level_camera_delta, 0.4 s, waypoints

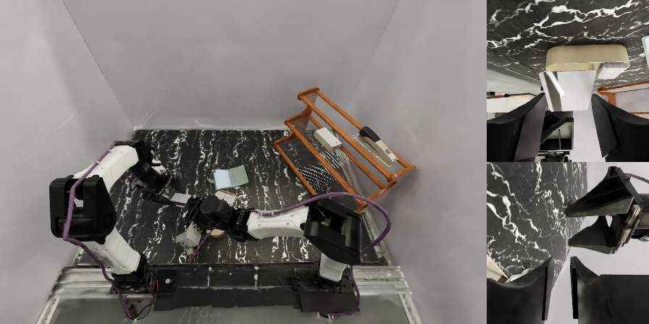R -178 665 328, -84 44 33, -40 -90 16, 20. L -242 684 364, 39 91 -15, 37 0 93, 53. Camera 812, 1 79 62, 100 -1 0

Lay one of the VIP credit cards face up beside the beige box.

R485503507501499501499 L500500500500500500495
